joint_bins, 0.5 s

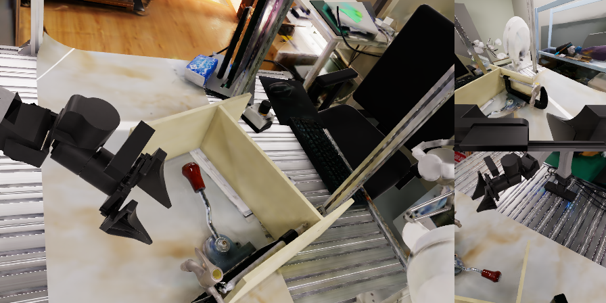R joints -16 104 75 11 17 11, 509 -190 205, 80 -54 -28, -58 -81 -10, 73. Camera 325 -509 765, 45 57 -68, 89 -30 34

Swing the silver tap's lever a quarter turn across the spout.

127 132 129 134 130 129 253
